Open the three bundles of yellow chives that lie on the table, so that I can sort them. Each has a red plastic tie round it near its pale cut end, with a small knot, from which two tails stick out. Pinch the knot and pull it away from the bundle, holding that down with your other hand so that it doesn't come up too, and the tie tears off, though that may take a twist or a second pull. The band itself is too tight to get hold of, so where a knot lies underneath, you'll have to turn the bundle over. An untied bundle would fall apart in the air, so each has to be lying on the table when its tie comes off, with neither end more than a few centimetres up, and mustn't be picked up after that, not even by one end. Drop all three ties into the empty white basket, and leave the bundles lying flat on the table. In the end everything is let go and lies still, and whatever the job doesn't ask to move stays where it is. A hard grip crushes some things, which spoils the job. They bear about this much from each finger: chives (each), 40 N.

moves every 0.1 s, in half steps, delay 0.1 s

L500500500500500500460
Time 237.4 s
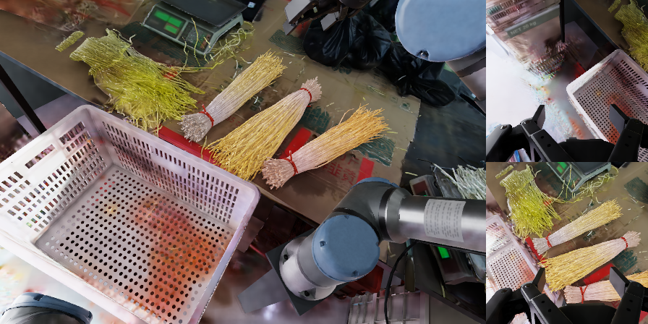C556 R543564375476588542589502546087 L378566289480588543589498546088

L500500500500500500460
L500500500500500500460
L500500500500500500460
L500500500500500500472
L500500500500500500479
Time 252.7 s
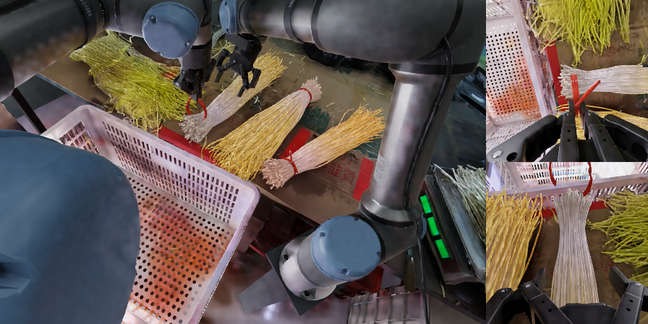C556 R512646414466581452418500558087 L490623379504600505558493581010

L444500366
L447508358
L452516357
L456522362
L462526374
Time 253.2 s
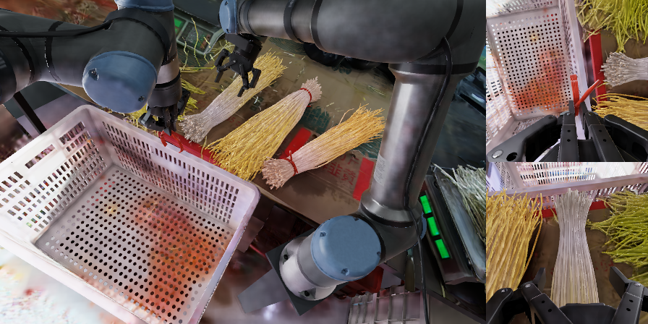C556 R512646414466581452418500558087 L478624348504600506558493581010

L471526393
L481522417
L489516447
L495508477
L499504494
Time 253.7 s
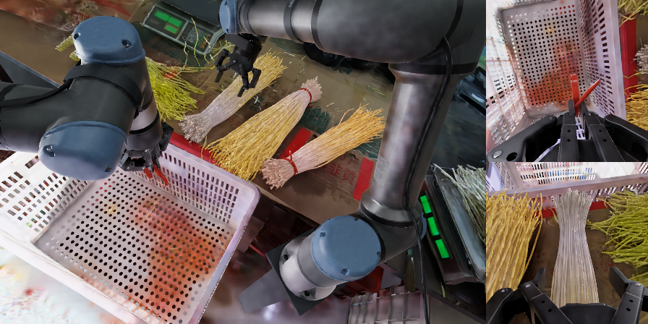C556 R512646414466581452418500558087 L473629328504600506558493581010

hold
hold
hold
L500502500500500500519
L500502500500500500519
L500502500500500500519
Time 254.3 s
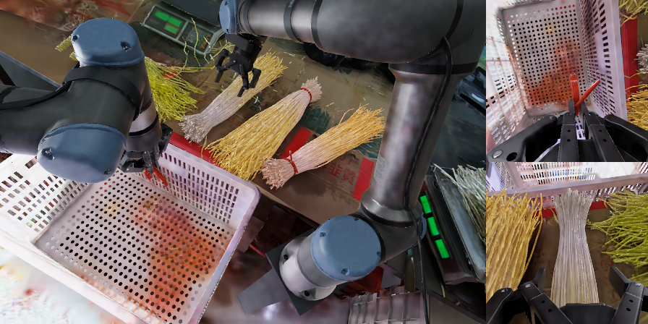C556 R512646414466581452418500558087 L473629328504600506558493581015

L500502500500500500510
hold
hold
hold
hold
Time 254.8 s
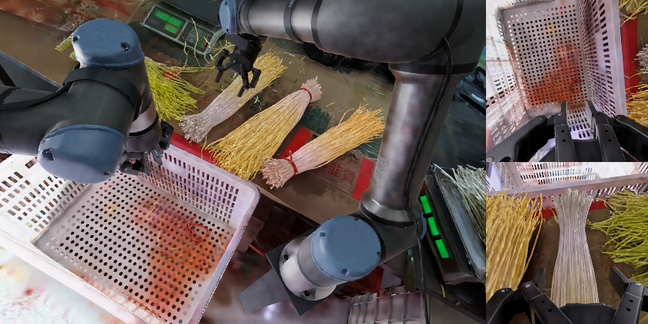C556 R512646414466581452418500558087 L473629328504600506558493581029

hold
hold
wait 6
R526496494500504500500
R594490482500512500500
R681482453498524499500
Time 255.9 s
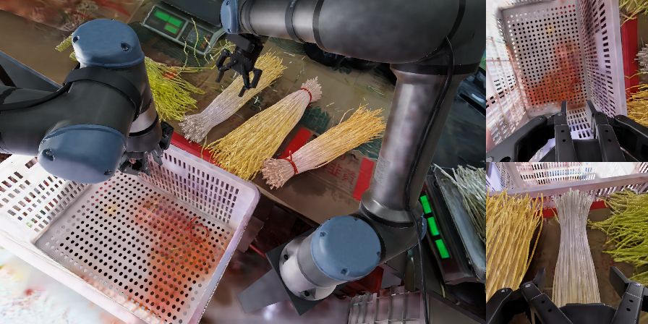C556 R516645414465581453419500559087 L473629328504600506558493581029

R747482414498534499500
R767486369500542500500
R749496334500544500500
R706504323500540500500
R647510340500532500500
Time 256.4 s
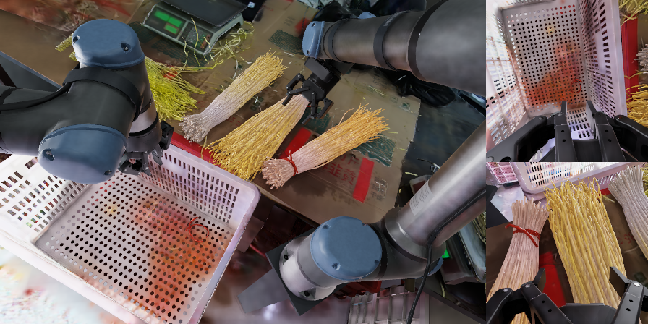C556 R569642388453581465440500580087 L473629328504600506558493581029

R587512390500520500500
R535508448500510500500
R509504487
hold
hold
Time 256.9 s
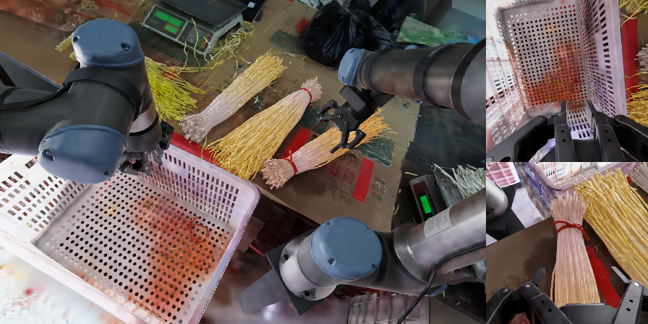C556 R584644370449581471450500587087 L473629328504600506558493581029

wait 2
L507498507
L532494531498506499500
L572488561498514499500
L613488589498520496500
L651494601498524496500
L683506605498528496500
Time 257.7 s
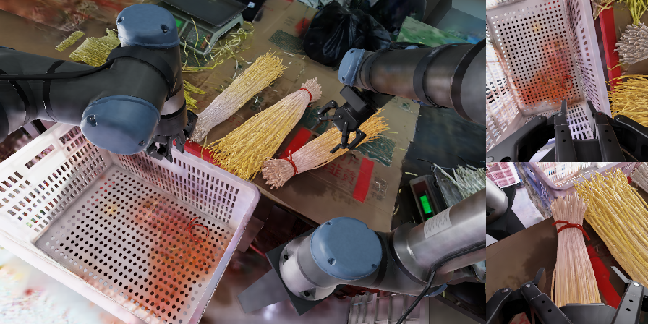C556 R584644370449581471450500587087 L487628340506600504565493576029

L710520594497530498500
L728534577497530498500
L731544552495530496500
L718552529495528496500
L692552510497524498500
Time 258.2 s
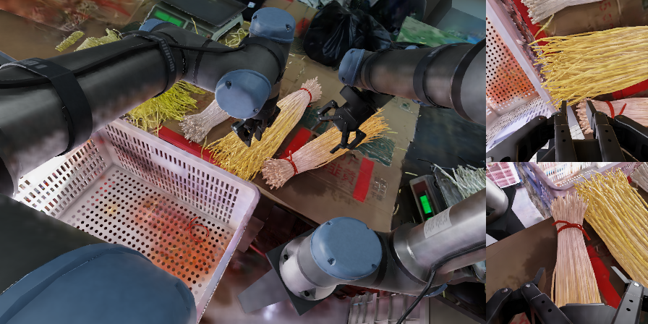C556 R584644370449581471450500587087 L536634358509600500581493559029

L652546498498518499500
L595530494498510499500
L540514496
L508502499
hold
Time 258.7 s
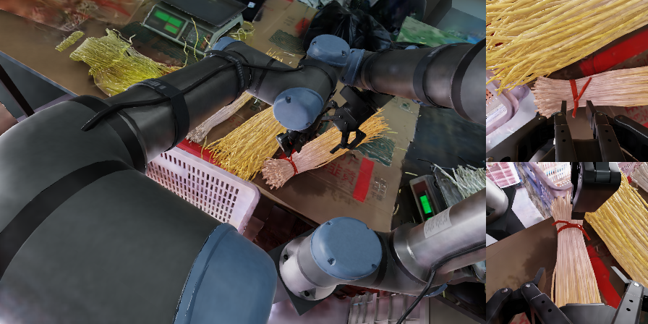C556 R584644370449581471450500587087 L562642358510599497586493550029

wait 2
R498512499500498500500 L501500498
R498524499
R500532500500496500500 L504502498
R501532498
R501532498500496500500 L504502498500498500500
